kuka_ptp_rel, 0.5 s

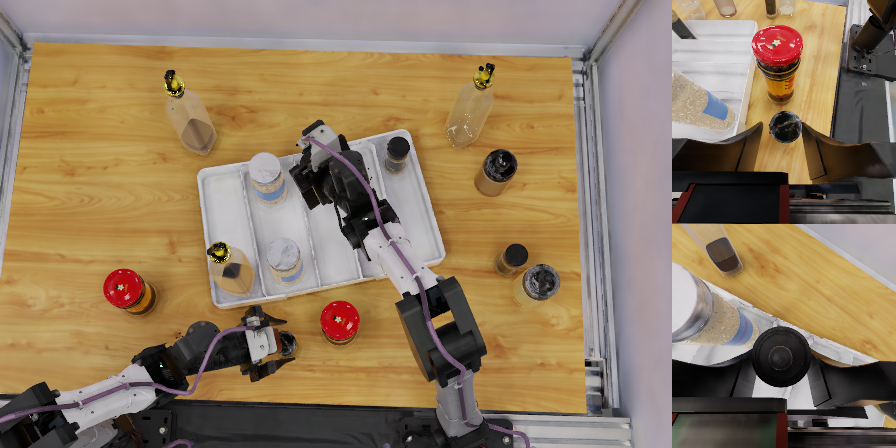R joints 27 117 75 9 -11 -6, 478 -38 78, 66 53 -54, 63 -78 -1, 65. L joints -54 74 17 34 19 8, 158 4 82, 25 -90 -36, -96 -27 0, 62. Camera 17 -92 1465, 25 1 -97, 3 -100 0

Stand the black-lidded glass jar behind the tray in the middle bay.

R: PTP_REL {A1 -0.07, A2 0.52, A3 -0.65, A4 1.29, A5 -0.18, A6 0.14}
R: GRIP(52.2)
L: PTP_REL {A1 -0.03, A2 2.01, A3 0.01, A4 1.82, A5 0.29, A6 -0.15}
L: GRIP(60.9)
